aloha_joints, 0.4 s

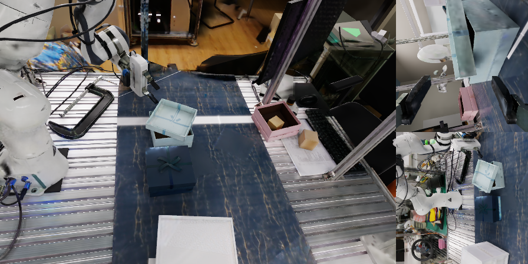R joints 49 36 15 -120 -66 82 -58, 377 262 106, 57 -80 -16, -1 19 -98, 81. Camera 317 -508 773, 22 63 -74, 97 -17 15
[0.852, 0.624, 0.270, -2.099, -1.151, 1.434, -1.020, 0.99]

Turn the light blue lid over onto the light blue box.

[0.848, 0.610, 0.272, -2.111, -1.149, 1.439, -1.020, 1.00]
